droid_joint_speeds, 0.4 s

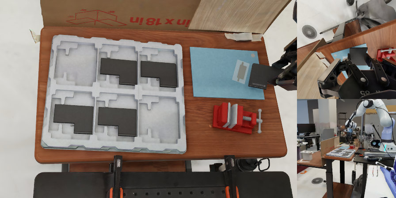R joints -28 32 -4 -112 24 139 -118, 539 -283 71, 10 22 -97, -93 38 -1, 44. Camera 148 200 851, 38 -19 -91, -9 -98 16

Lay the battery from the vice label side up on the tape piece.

[-0.29, 0.24, 0.17, 0.24, 0.25, -0.27, -0.26, 0.96]
